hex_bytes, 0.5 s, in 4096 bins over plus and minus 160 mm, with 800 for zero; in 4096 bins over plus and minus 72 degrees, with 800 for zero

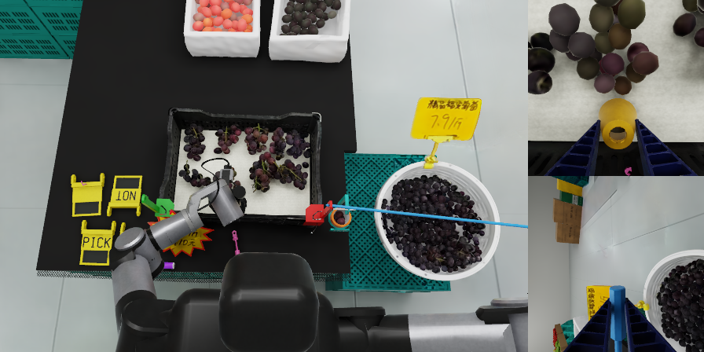R 784 1051 172, 43 49 76, -2 84 -54, 17. L -100 1341 311, 0 97 25, 100 1 -1, 41. Camera 1394, 1 96 29, 100 -2 0

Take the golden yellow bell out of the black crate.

800800800800800800FFF95A80C47B7687F995AC3A
